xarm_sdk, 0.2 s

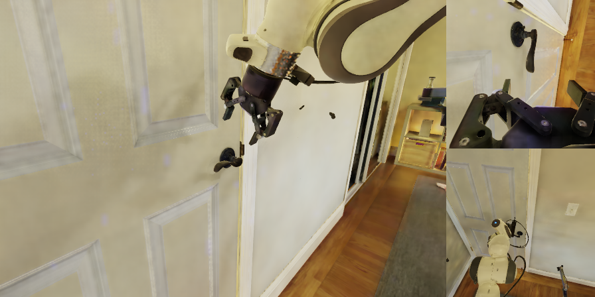R 749 87 238, 50 -11 -86, -87 0 -50, 88. Camera 409 514 374, 64 -70 -31, -74 -67 0
arm.set_servo_cartesian([748.7, 87.0, 238.4, -149.9, -5.3, -93.1])
arm.set_gripper_position(850)

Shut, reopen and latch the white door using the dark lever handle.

arm.set_servo_cartesian([752.7, 86.8, 237.4, -149.6, -5.2, -93.3])
arm.set_gripper_position(846)
